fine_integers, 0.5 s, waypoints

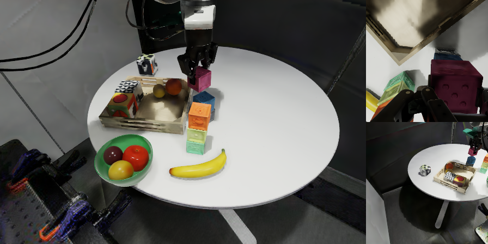R 656 -118 176, 1 -1 -100, 98 -19 1, 48. Camera 214 -417 498, 55 47 -69, 62 -79 -4
65557,-11760,17630,24128,19893,62,4795

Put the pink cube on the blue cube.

66690,-13956,17337,24790,19253,-45,745
